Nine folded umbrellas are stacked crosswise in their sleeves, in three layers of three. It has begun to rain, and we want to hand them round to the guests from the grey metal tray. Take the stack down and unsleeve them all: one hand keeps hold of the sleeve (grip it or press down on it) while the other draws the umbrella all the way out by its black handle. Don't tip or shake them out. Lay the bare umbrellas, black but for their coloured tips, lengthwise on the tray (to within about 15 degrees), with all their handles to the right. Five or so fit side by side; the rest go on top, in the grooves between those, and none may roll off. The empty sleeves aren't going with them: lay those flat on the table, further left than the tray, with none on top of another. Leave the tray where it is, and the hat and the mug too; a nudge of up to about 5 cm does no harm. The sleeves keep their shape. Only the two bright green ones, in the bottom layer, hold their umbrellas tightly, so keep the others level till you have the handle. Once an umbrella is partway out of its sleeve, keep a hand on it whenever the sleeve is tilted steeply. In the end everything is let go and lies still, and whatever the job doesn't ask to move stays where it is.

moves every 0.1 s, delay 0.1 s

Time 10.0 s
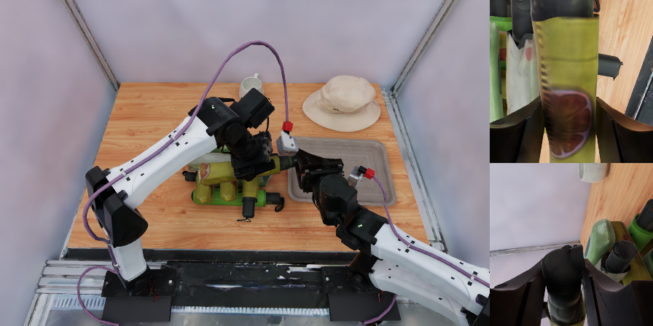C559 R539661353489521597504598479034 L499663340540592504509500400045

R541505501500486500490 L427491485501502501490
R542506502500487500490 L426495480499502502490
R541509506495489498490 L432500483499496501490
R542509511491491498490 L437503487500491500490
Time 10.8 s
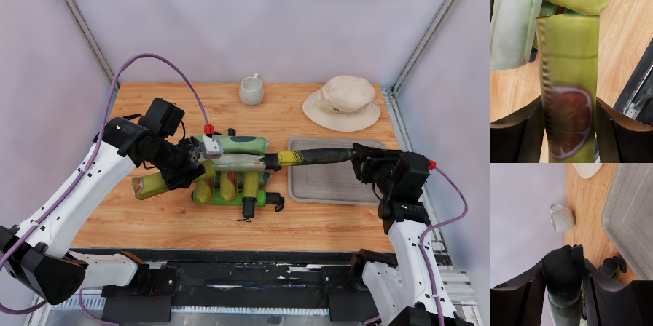C559 R582669363500545589502589455034 L456666335536591519539504408045

R544538541480505498490 L437539510501443497490
R537553540479505500490 L443544516501442496490
R529561539482505501490 L451548523501443495490
R525561540486505501490 L456549527502443495490
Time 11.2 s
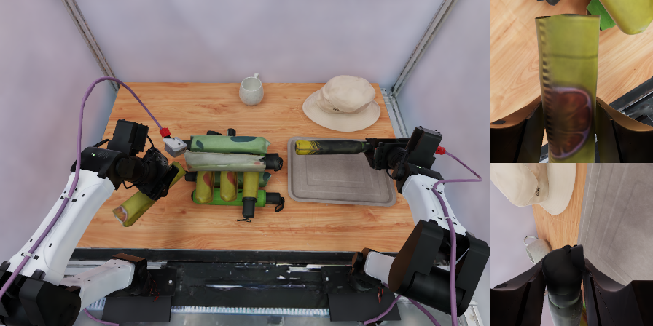C559 R595686373505569572498572431034 L438680337523591534582501443045

R517547537492503501490 L462550526502449496490
R512532534497502501490 L467551525502454496490
R506508527503501500490 L475548514498466498490
R503492522507500500490 L482542504496476499490
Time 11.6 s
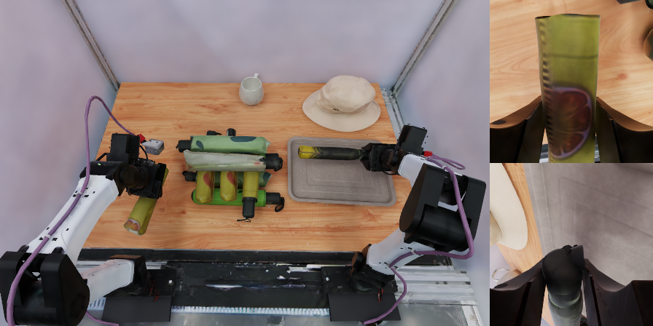C559 R600705378506580559493560420034 L428696342510592539599497483045

R500486517508499500490 L489524502497486500490
R498486514508499501490 L493512502499491501490
R498487513507499501490 L494505502500494501490
R497488513507499501490 L494503501500495501490
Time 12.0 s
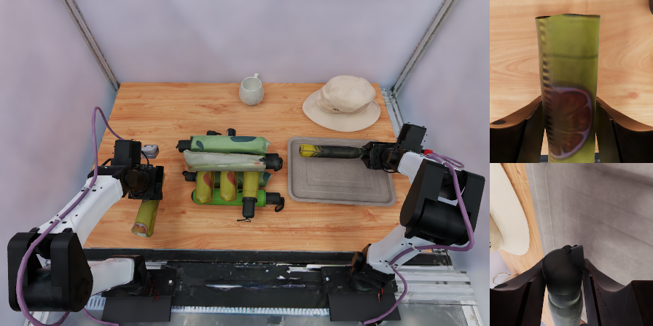C559 R600704379507580560494561421034 L427701343507592539600495492045

R497488513507499501490 L495504498498496501490
R497489512506499502490 L495505497498497502490
R497491509505499502490 L496505497497497502490
R496494506503499502490 L497504497498498501490
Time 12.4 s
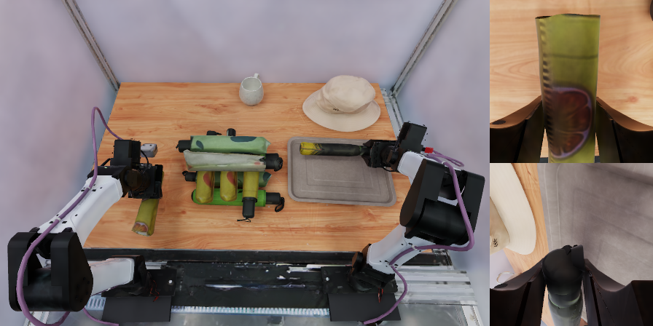C559 R601702382507576564495565424034 L426702343506592539600496495045

R496498502 L498503498
R497500500
R498501499
hold
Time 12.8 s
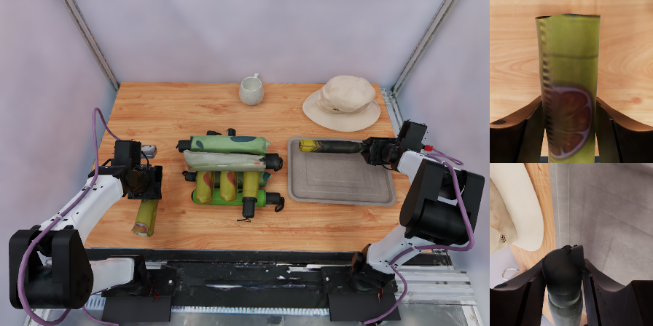C559 R600701383506575565494566425034 L426703343505592538600496496045

R500502498
R500502498
R500502498
R500502498
R500502498
R500502498
R500501499
R500501499
R503503507501502500490 L499504504502501501490
R505505516503503499490 L499509509504501501490
R505515526504503499490 L498519509504501501490
R505523534504502498490 L498526509504501500490
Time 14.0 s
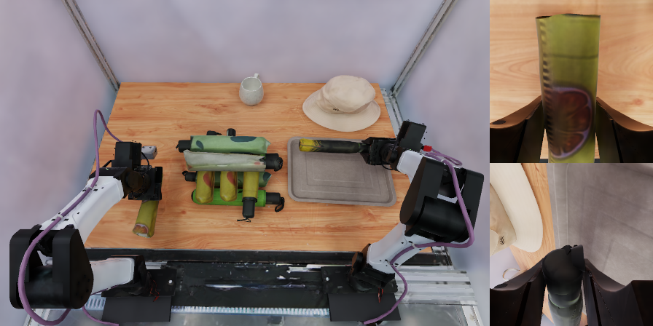C559 R600704385505576565493565424034 L426705343505592539600496496045

R505522531503502498490 L498525505502501500490
R505517525503502498490 L499520503501501500490
R505505513503501498514 L500507504501501501516
R504498505502500498508 L501502504501502501516
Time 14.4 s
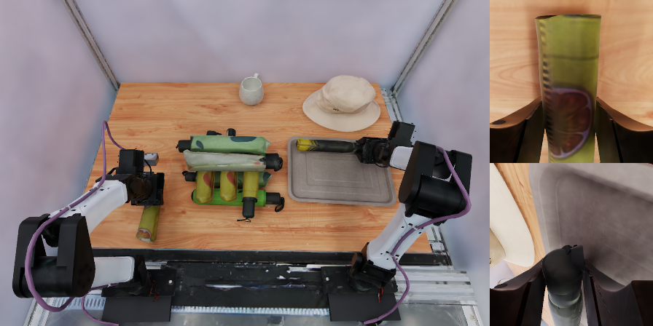C559 R600712391504576564493564424034 L425712342504593538600496497045

R501496491499499499507 L502494496497502500515
R498496477495497499500 L502486487493502500500
R499485468496498499500 L503468487493503500500
R499473461497499498500 L503450492496504500500
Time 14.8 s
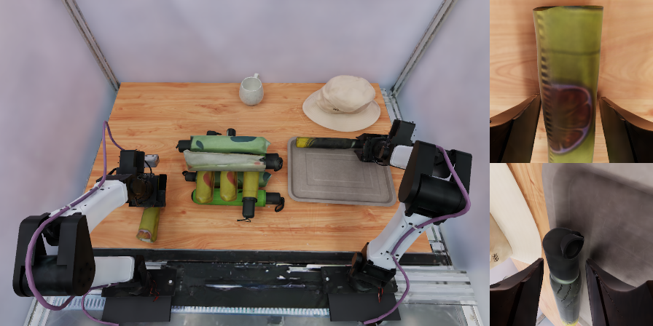C559 R598709391502576565492565425042 L425712338504595532600496498059

R496465468504503495500 L510444502500511499500
R494465479510506494500 L517448504501518498500
R479468477514507494500 L529457500497531498500
R468469474517507495500 L539460499494541497500
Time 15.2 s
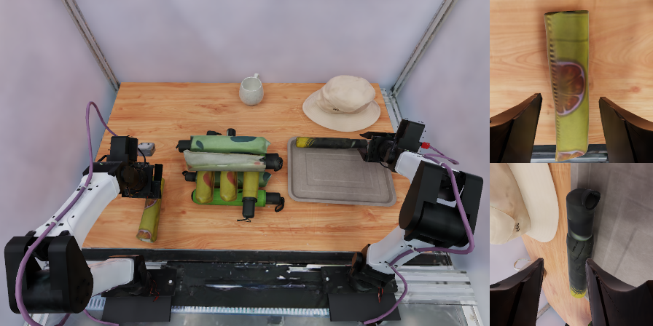C559 R595695385504568573492573432042 L427696342507593535599497488059

R456462468521508495500 L550453504495551497500
R454453466525509495500 L556448509496557496500
R456451466527511495518 L562450511497560496500
R459453466527512495518 L565453511498562496500
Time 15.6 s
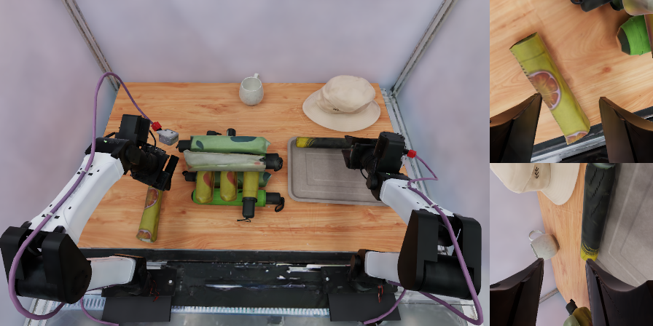C559 R573682375503550587495587450045 L441681347524593527582495444059

R460457467525512496525 L568463511498561497500
R461460468524512496512 L571471511498560498500
R466468472520511497509 L573482513498558498500
R473476476517510498500 L575488514499555498500
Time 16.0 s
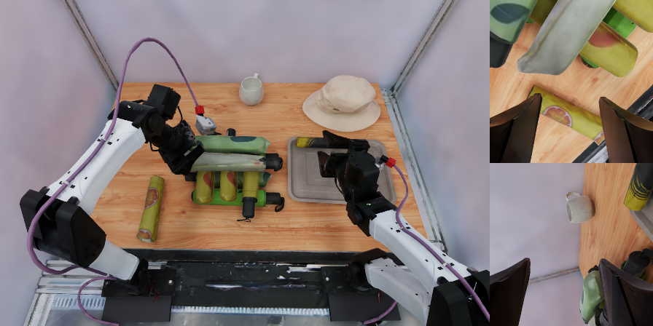C559 R550666365498524597497597475070 L462671354535593511540496408059

R488490484510510497500 L566494511499547498500
R498499490506508497500 L557497508499539498500
R508506496502508496500 L539497502499527498500
R512511498500507495500 L527495499499517497500
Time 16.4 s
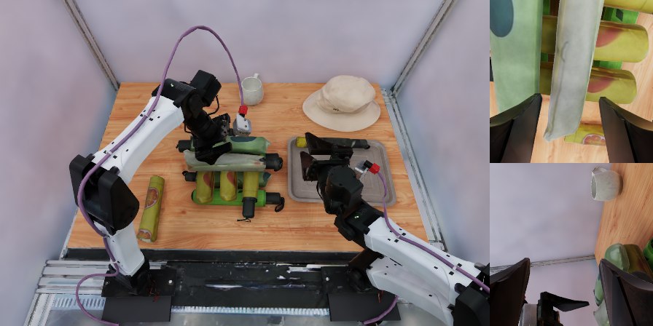C559 R541660361497514599495599485070 L480671361537593499502498400059

R513515499499507495500 L515495494498510497500
R512516499498506495500 L511494492497507497500
R512516499498506495500 L510494492497506497500
R512515499498506494500 L510495492497505497500
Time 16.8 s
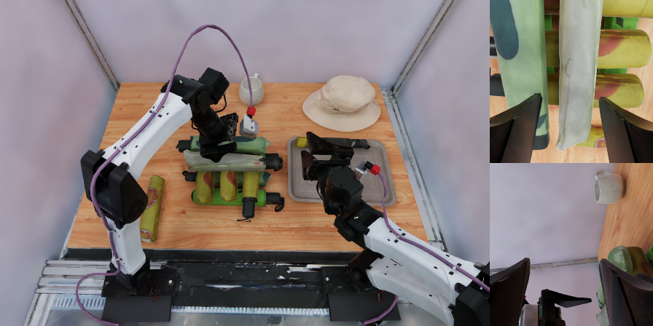C559 R542660361498514599495599486070 L481671361536593497497498400059

R512515499498506494500 L510496492497505497500
R511515499498506494500 L510497491497504497500
R510513499498505495500 L509497492497504497500
R507508500499504496500 L506498494498503498500
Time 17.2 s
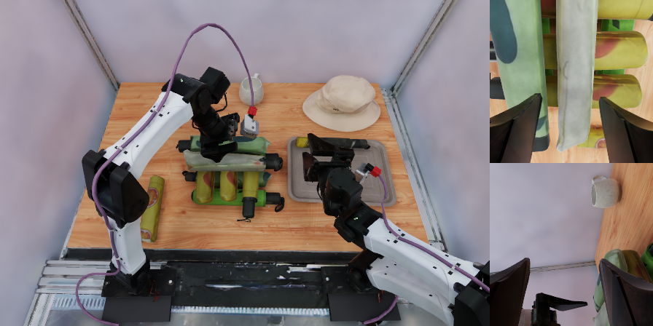C559 R544662360502515599497599485070 L483670360538592495494497400059

R504504500499502497500 L503499497
R502502500
hold
hold
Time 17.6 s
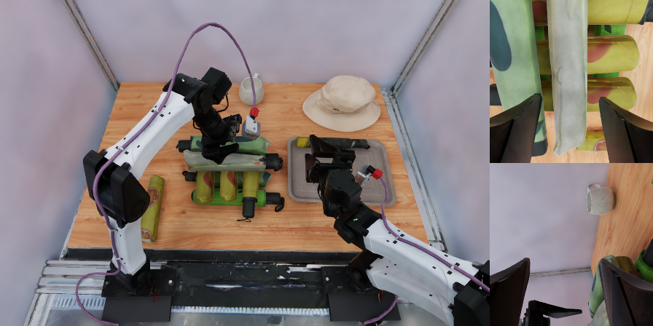C559 R545663360504515599499599485070 L484670359539592493492495400059

hold
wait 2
L507507507504498499500
L514514512507496498500
L520530511506496499500
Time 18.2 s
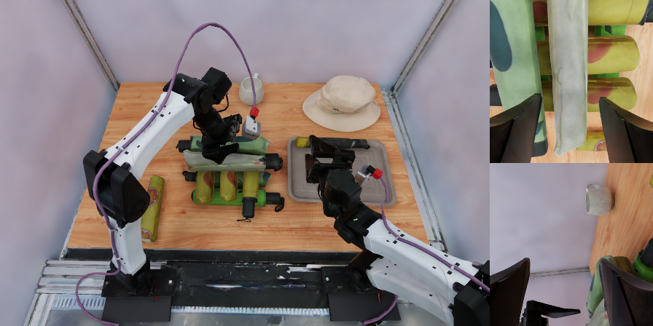C559 R545663360505516599499599484070 L485671359540592494492497400059

L521542507504495500500
R499498500 L517540505503496501500
R499498500 L512538505502496502500
R498498500 L508528505502496501500
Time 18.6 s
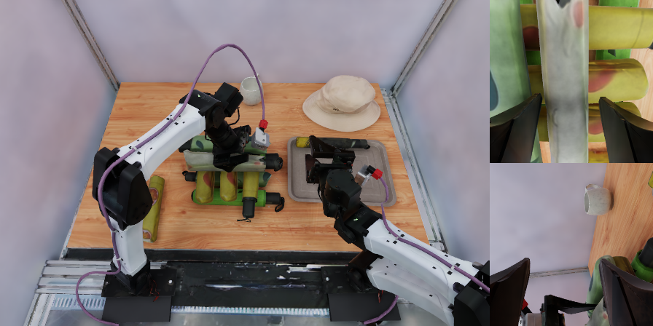C559 R545664360504516599499599484070 L491684358539592493492496400059

R499498501 L504523503501496502500
L499513501501497502500
L496505501500498501500
R499498500 L495503501
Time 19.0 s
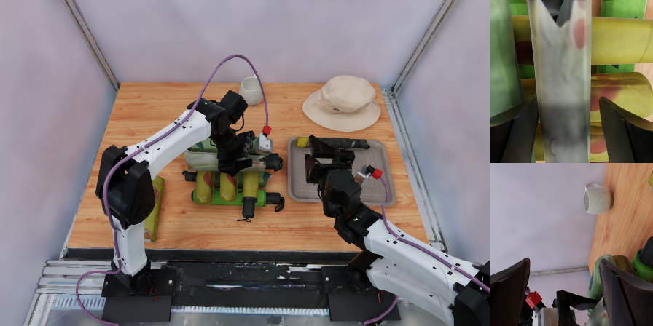C559 R545664360504516599499599484070 L493687357540592493492496400059

R499498500 L494503501
L495503501500498502465
L495503500500498502465
L495503500500498502473
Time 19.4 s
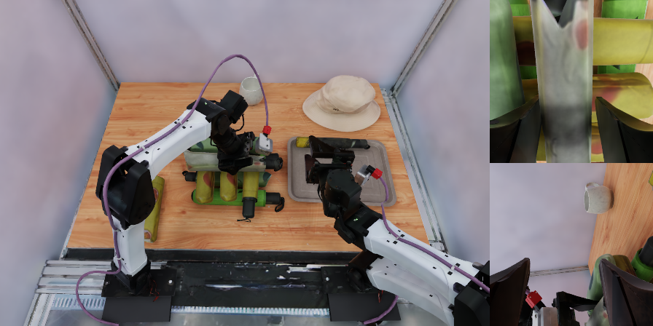C559 R545664360504516599499599484070 L493687358540592494492497400044

L494503499499498502481
L494503498499498502481
L495503498499498502481
L491496490496499504490
L486489483493499506490
R502497501501502501500 L487469485494498506490
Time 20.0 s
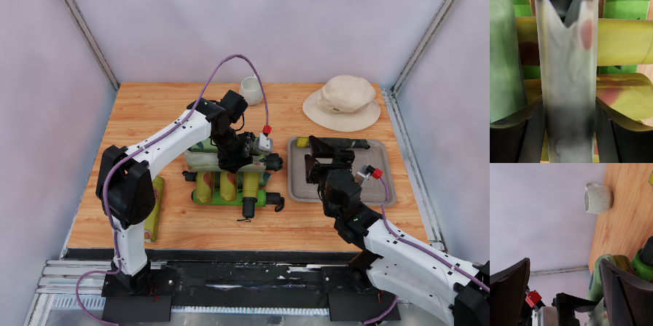C559 R545664360504516599499599484070 L493687358540592493492496400043

R503495502502504502500 L488449488495497506490
R496496501502506502500 L496437501504497501490
R489497499503507502500 L505436512513497496490
R471501496502506502500 L503457507516496495490
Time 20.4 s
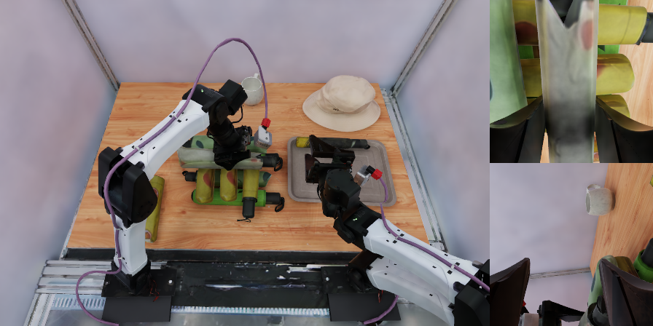C559 R542663360505516599499599484070 L490674357536593493495494400043

R461502494502505502500 L500472502517495496490
R461502495501503502500 L499478494516497496490
R468501496501501501500 L500477492514498495490
R487499499501503502500 L504475500513499494490
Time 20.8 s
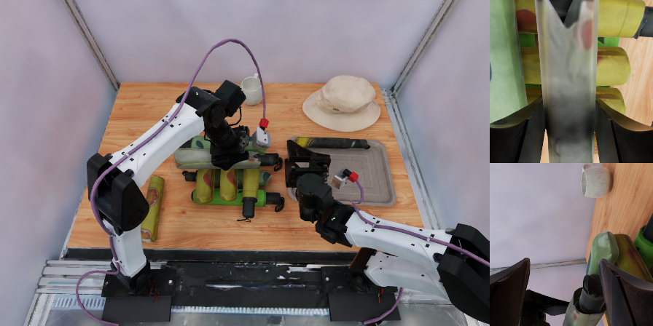C559 R528666358502517598500598483070 L487674352533594498498499400043

R497498500501504501500 L507477507511499493490
R502499500501504501500 L508479511510500494490
R503500501501503500500 L508481510509500494490
R503502500 L507481509509500494490
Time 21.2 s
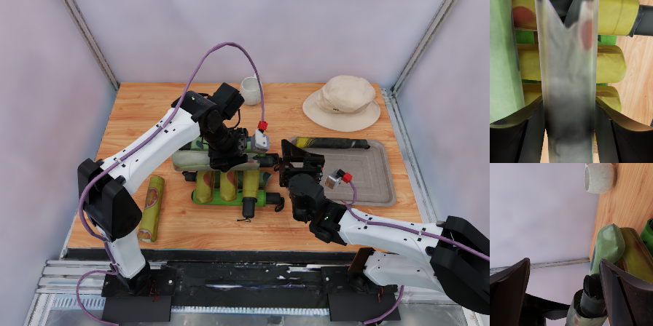C559 R526665358503516599498599484070 L487673352533594500499501400043

R502503500 L507481509509500494490
R502503500 L507481508508500495490
R501503500 L505484505506500496490
R501502499 L503490503504500498490
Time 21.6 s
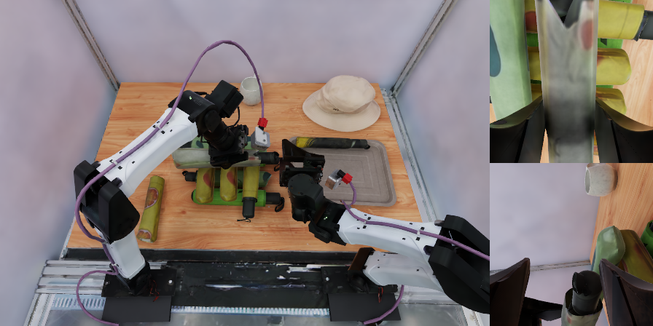C559 R527665359505516599498599484070 L488669353537593506499507400043

R501502499 L503495503
R501502499 L502497503
R501502499 L501498502
R501503499 L501498502
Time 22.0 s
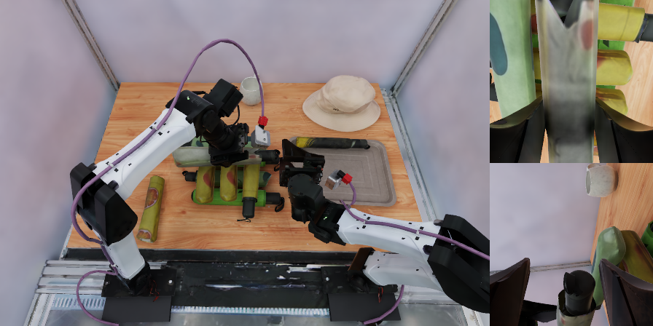C559 R527665359505516599498599485070 L489669354538592507499508400043

R501503499 L501499502
R501503499
R501502500
hold
hold
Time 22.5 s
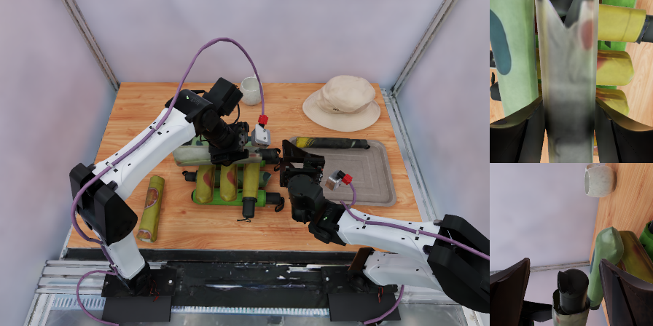C559 R527665358505516599499599484070 L489668354538592508499509400043

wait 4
R492498501501501503493
R485496503503502506493 L500502500
R476499504502503505488
R470499505502502505492
R473496504501502504494
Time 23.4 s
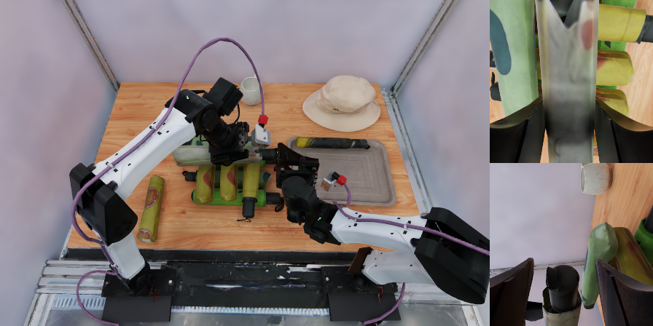C559 R522669359505517598501599483058 L489668354538592508499509400043

R480496503500502502500
R488495502
R493494502501501502500
R497496502501501501460
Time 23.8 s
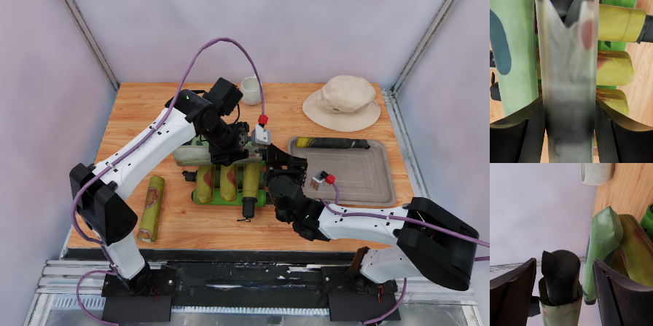C559 R517668359504517599500599483057 L489668354538592508499509400043

R498497502501501501460
R498497502500501501464
R498498502500501501476
R498498502500501501476
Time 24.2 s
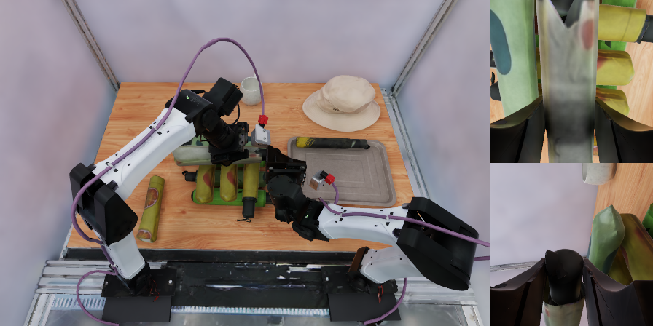C559 R517668359504516599499599484035 L489668354538592508499509400043

R498498502500501501476
R501497502500499501490 L496500499500502499490
R504495502501497500490 L491499498500504498490
R517497501500495500490 L476500494499505498490
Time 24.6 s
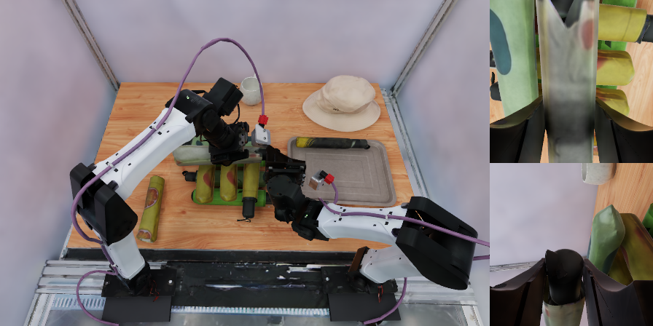C559 R516668359504516599499599484035 L489668354538592508499509400043

R527498499500493499490 L462501489497506499490
R546504497498493497490 L443500486497506499490
R555508496497492496490 L432496484498506500490
R557511495496492496490 L428496482498505500490
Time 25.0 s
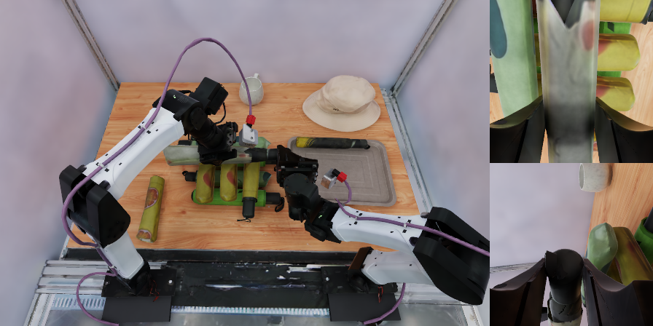C559 R529668360503517598500598483034 L477669355539592506498508400043

R555515495495491495490 L429498482498504500490
R547522492491491495490 L437500491496497500490
R541527490488491495490 L444501500495490499490
R531523487485490500490 L451501520495476500490
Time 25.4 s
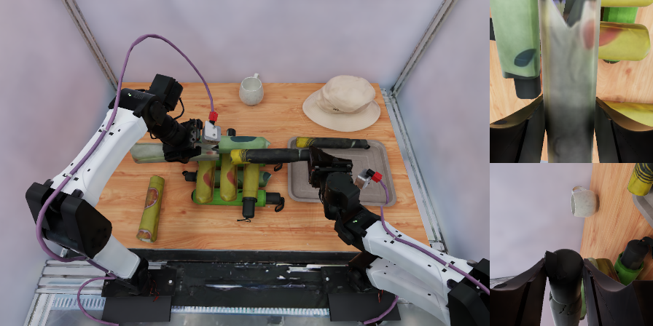C559 R551674359506525597505597474034 L455667358538592511505510401043

R525514487485489504490 L454499538496465500490
R526513489483489507490 L457502554496455499490
R528513492481489507490 L456509562496448498490
R535508502483492507490 L455521562496445496490
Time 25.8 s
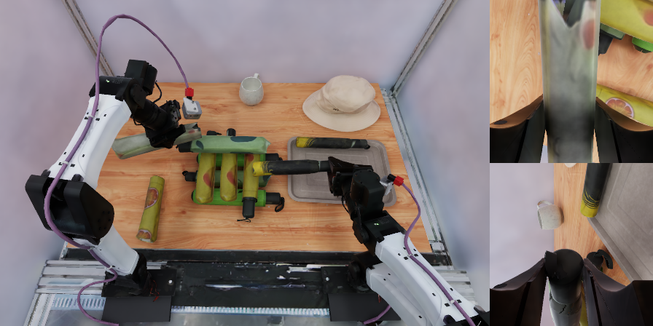C559 R567683355507546589503589454034 L443665374533591524540510409043

R539504511485493507490 L456527561496443495490
R543509523486494505490 L458535558497443494490
R547512531487496503490 L459541557498443494490
R542517540490495502490 L463548551499446494490
